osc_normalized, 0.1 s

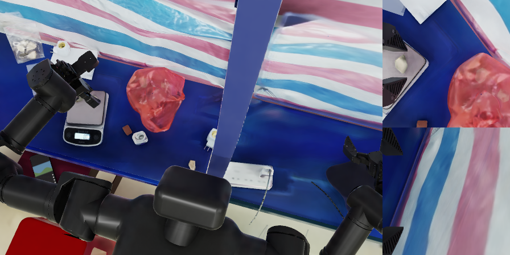R 483 -447 166, 75 29 -59, 38 -93 2, 108. L 408 436 76, 18 -15 -97, -65 -76 0, 44. Camera -104 -54 1572, 31 9 -95, 27 -96 0

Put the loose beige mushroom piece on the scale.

[0.000, 0.000, 0.000, 0.000, 0.000, 0.000, -1.00, 0.002, 0.001, 0.025, 0.007, -0.007, 0.002, 0.28]
